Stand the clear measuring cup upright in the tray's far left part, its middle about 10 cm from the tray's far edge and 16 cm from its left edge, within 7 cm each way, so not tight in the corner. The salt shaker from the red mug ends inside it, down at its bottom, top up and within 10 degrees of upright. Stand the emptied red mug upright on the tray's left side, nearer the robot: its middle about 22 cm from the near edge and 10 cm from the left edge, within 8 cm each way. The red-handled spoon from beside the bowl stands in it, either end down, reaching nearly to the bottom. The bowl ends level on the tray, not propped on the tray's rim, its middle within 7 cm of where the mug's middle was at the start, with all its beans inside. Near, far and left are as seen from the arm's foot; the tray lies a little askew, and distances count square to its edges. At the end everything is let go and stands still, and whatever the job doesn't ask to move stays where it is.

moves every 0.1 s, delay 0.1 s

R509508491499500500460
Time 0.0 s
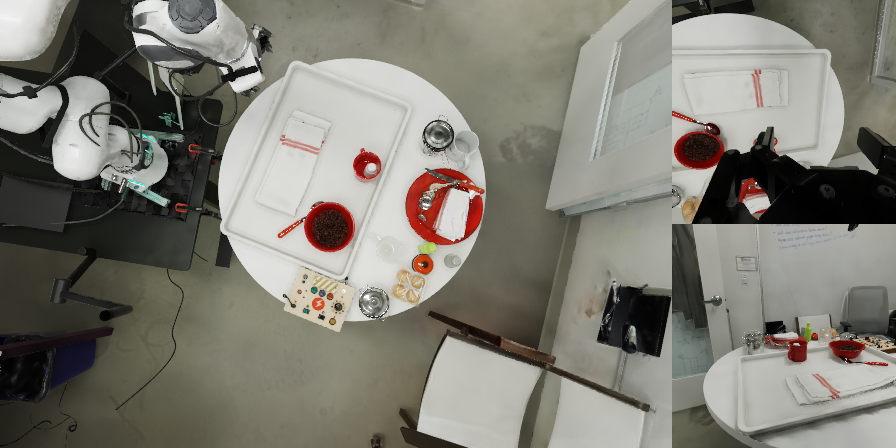C584 R457728368514597521537475589084e328659343

R518515481498500500460
R522518477497500499460
R527522471496499499469
R530524468496499499479
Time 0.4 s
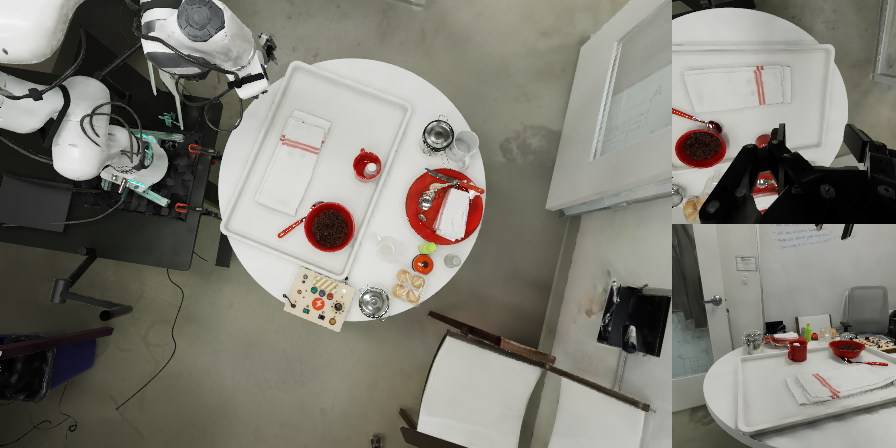C584 R460732365514597520538476589057e331659343

R532524466496499499488
R525517474496499499500
R526516473496498499500
R528516472496498499500
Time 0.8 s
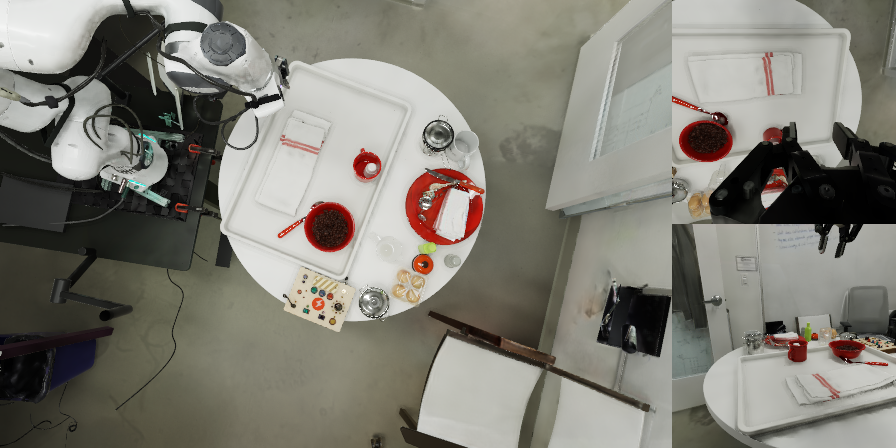C584 R467739357514597517539478590040e339658342

R532518468495498498500
R526514474496498499500
R527516473496498499500
R529517472496498499500
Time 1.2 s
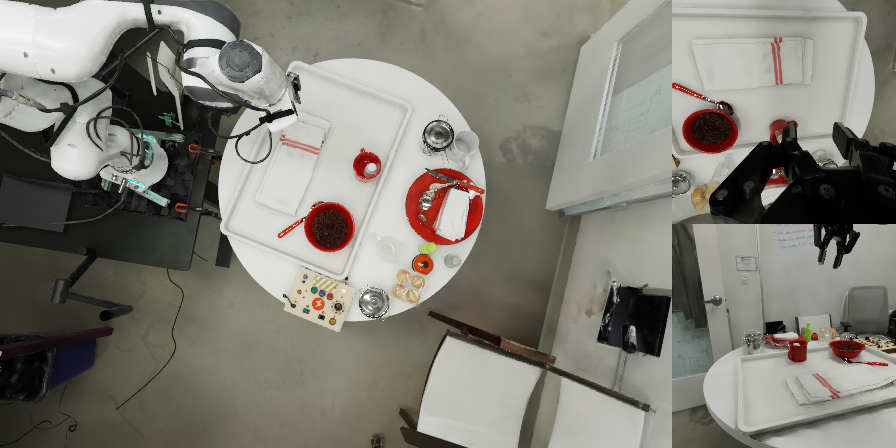C584 R473744350515598515538481590040e345658341

R533520468495498499500
R527515474496499499500
R528517473496499499500
R529517472496498499500
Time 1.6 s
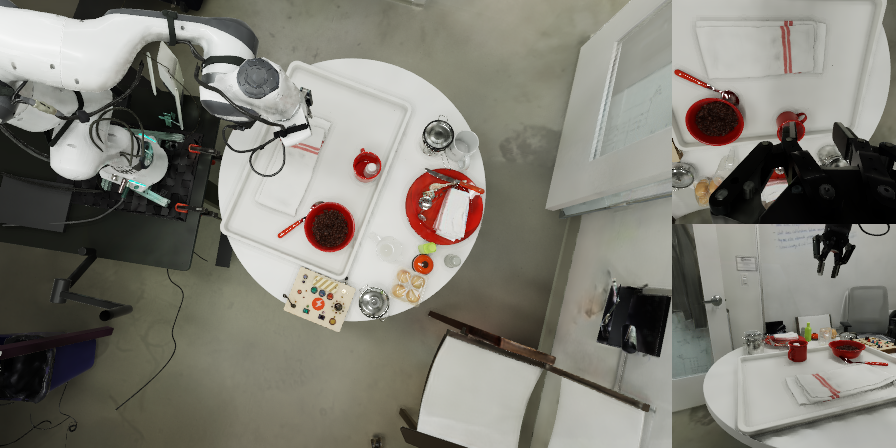C584 R480751342515598512538483591040e354658339

R532520468496498499500
R526515474496498499500
R528517472496498499500
R530517471496498499500
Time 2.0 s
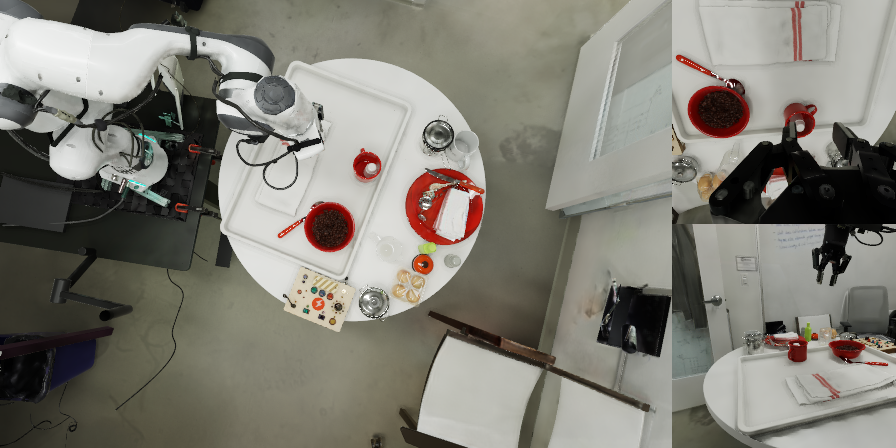C584 R487757335516598509538486591040e361660337

R533520467495498499500
R527515473496498499500
R528517473496498499500
R530518471496498499500
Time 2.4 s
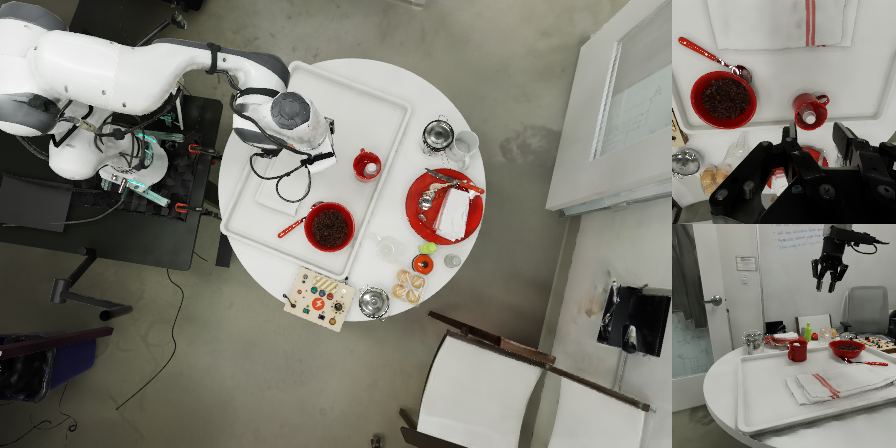C584 R493762328516598506538488592040e368662335

R533520467495498498500
R527515473496499499500
R528517472496499499500
R530517471496498499500
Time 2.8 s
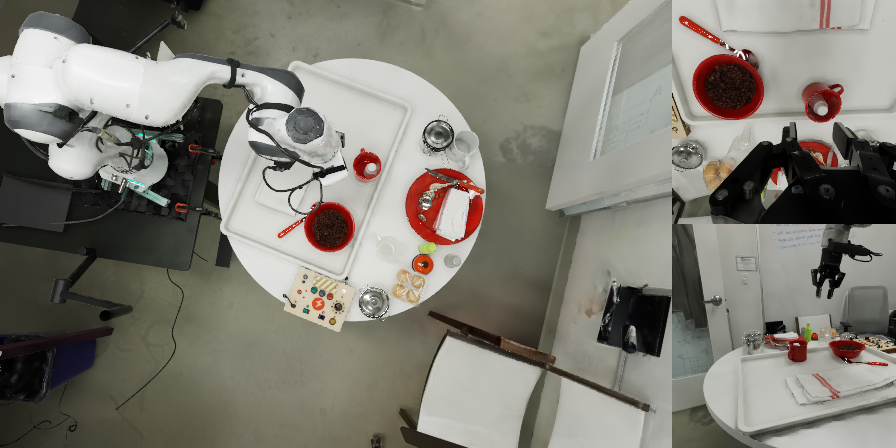C584 R500768321517599504538490592040e376665333

R534520468495498499500
R528515473496498499500
R529517472496498499500
R531518470496498499500
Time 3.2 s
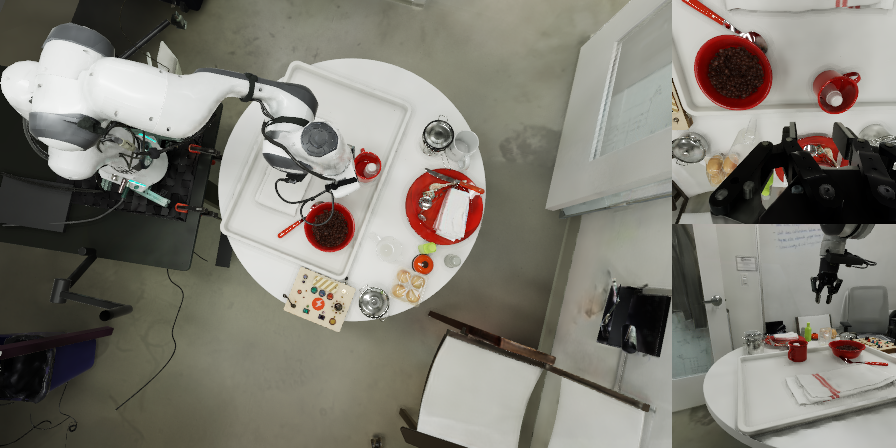C584 R507774313517599501538493592040e385670330

R534520467495498498500
R528516473496498499500
R529518472496498499500
R530518470496498499500
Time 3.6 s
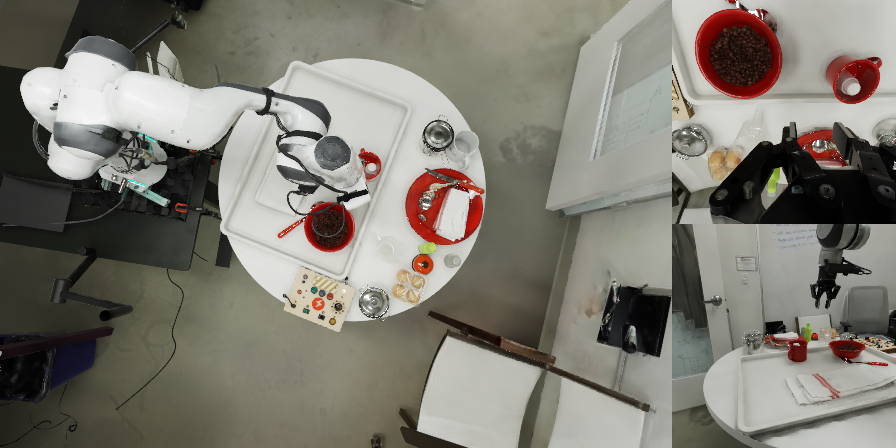C584 R514780306517598498537495593040e392675328

R534520466495498498500
R528516472496498498500
R529517471496498499500
R531518470495498499500
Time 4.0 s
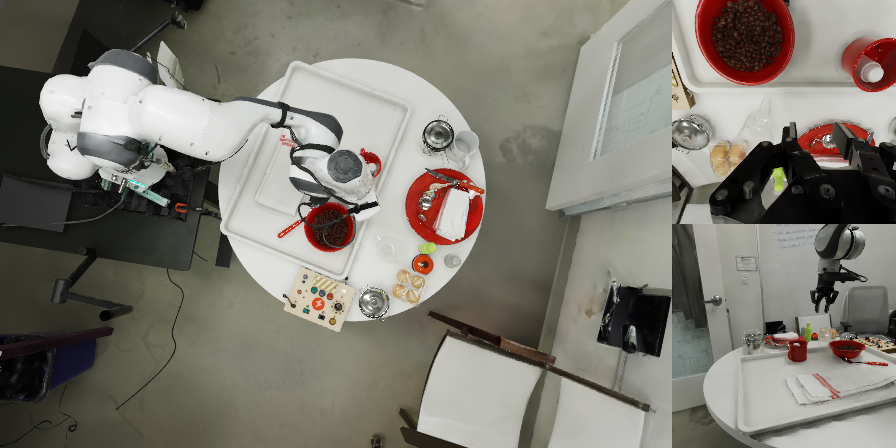C584 R520786299518598496537497593040e399682325

R534520466495498499500
R528516473496498499500
R529518472496498499500
R530518470495498499500
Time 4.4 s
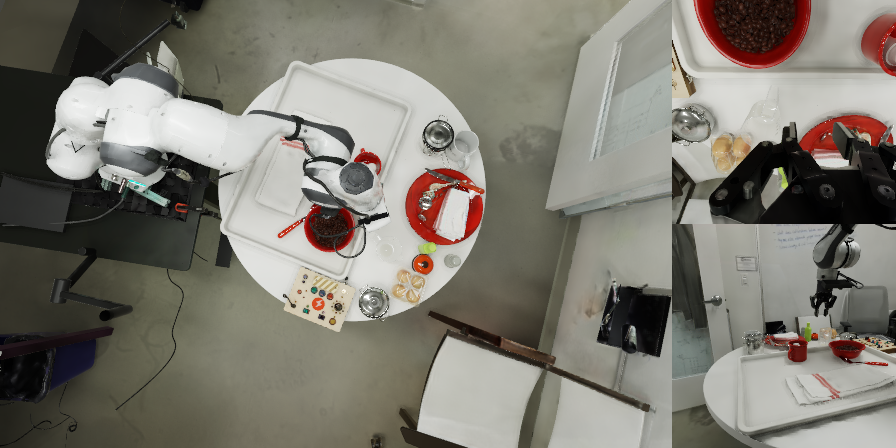C584 R527792291519598493537499593040e405689323

R532519467495498499500
R527515472495498500500
R524514474496498500500
R521512477496498501500
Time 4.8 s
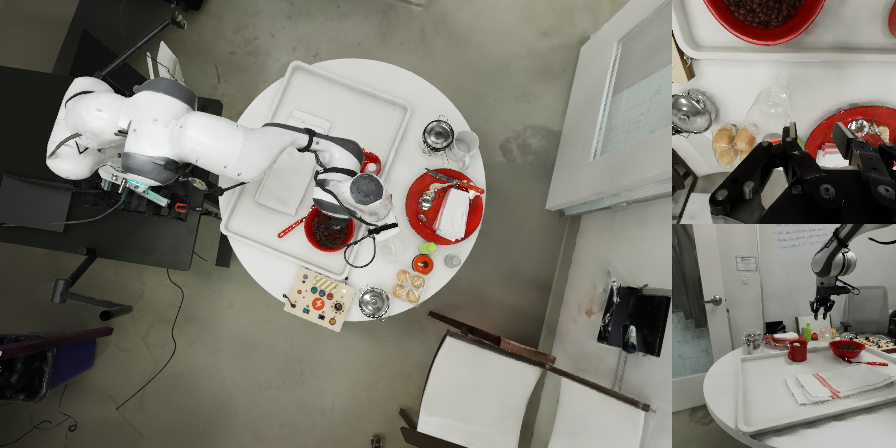C584 R534798284521597490537502593040e411698320

R519509479497498501500
R516508481497499501500
R514506483497499501500
R511505485497498501500
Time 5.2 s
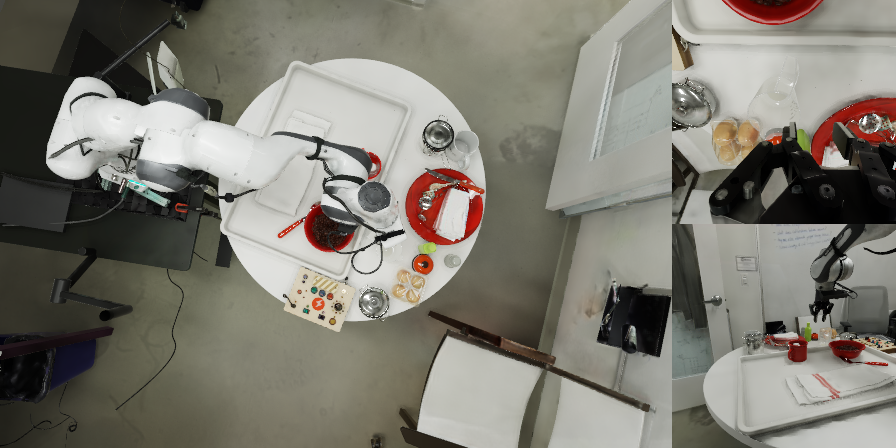C584 R539801280521597489537503593040e414705319

R509503487497498501500
R508502487497498502500
R507502487498499502500
R507502487498499502500
